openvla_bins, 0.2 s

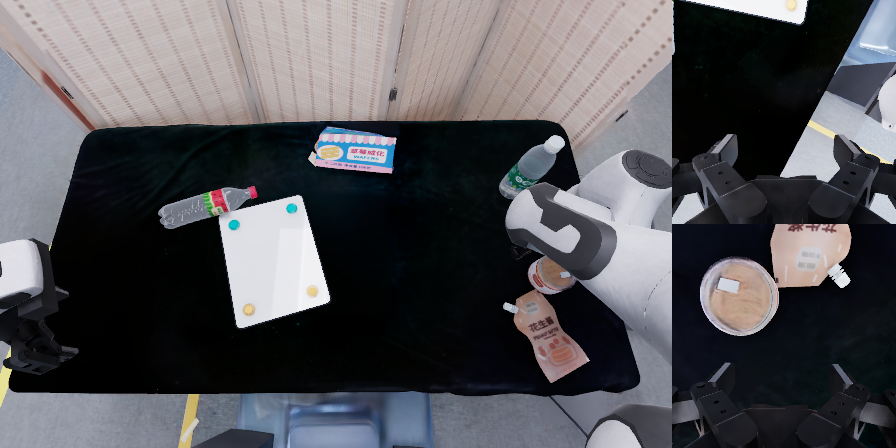R 431 49 787, 3 38 92, -92 37 -12, 85. L -405 149 539, 2 42 91, 44 81 -38, 85. Camera 859, -1 -39 -92

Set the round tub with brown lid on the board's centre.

138 128 131 128 128 129 255 128 128 128 128 128 128 255
